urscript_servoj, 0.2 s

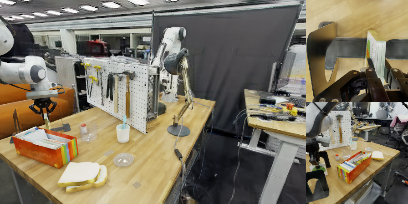R joints 34 53 7 -78 -7 131 -22, 567 470 92, 0 0 -100, -90 44 0, 17. Camera 161 -475 481, 83 46 -31, 50 -87 4
servoj([0.6021, 0.9303, 0.1189, -1.3535, -0.1144, 2.2847, -0.3921])
rq_move(204)

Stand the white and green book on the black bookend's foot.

servoj([0.6021, 0.9303, 0.1192, -1.3535, -0.1144, 2.2836, -0.3921])
rq_move(167)
